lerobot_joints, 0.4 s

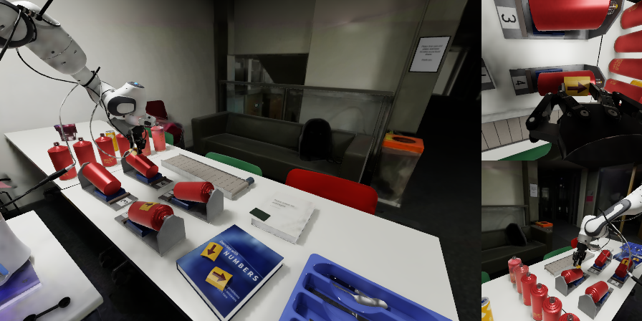R joints 4 17 16 -121 20 139 0, 541 242 174, -4 30 -95, -7 95 30, 57. Camera 107 -782 570, 72 56 -41, 62 -79 2
{"j1.pos": 3.6, "j2.pos": 17.1, "j3.pos": 16.2, "j4.pos": -120.9, "j5.pos": 19.5, "j6.pos": 139.4, "j7.pos": 0.0, "grip.pos": 65}

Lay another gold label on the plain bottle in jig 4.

{"j1.pos": 5.0, "j2.pos": 22.8, "j3.pos": 15.6, "j4.pos": -116.7, "j5.pos": 18.1, "j6.pos": 142.0, "j7.pos": 0.4, "grip.pos": 19}
